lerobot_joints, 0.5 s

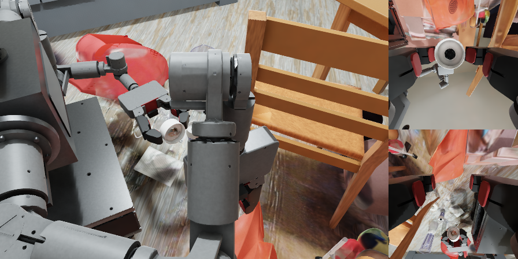R joints 4 51 42 -98 -79 -134 -25, 387 -410 481, 2 0 -100, -100 2 -2, 106. L joints -86 -86 107 -96 -98 62 -87, 396 -34 404, 20 -98 8, 98 20 6, 57. Camera 190 -667 1179, 27 60 -76, 91 -41 0
{"right_j1.pos": 4.4, "right_j2.pos": 50.6, "right_j3.pos": 42.4, "right_j4.pos": -97.9, "right_j5.pos": -79.2, "right_j6.pos": -133.6, "right_j7.pos": -25.3, "right_grip.pos": 100, "left_j1.pos": -85.8, "left_j2.pos": -85.6, "left_j3.pos": 106.5, "left_j4.pos": -95.9, "left_j5.pos": -98.5, "left_j6.pos": 62.0, "left_j7.pos": -87.2, "left_grip.pos": 54}

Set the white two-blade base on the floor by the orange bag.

{"right_j1.pos": 3.8, "right_j2.pos": 50.6, "right_j3.pos": 42.7, "right_j4.pos": -97.4, "right_j5.pos": -78.8, "right_j6.pos": -133.3, "right_j7.pos": -24.9, "right_grip.pos": 100, "left_j1.pos": -84.4, "left_j2.pos": -85.8, "left_j3.pos": 106.2, "left_j4.pos": -95.8, "left_j5.pos": -100.6, "left_j6.pos": 60.9, "left_j7.pos": -85.8, "left_grip.pos": 43}
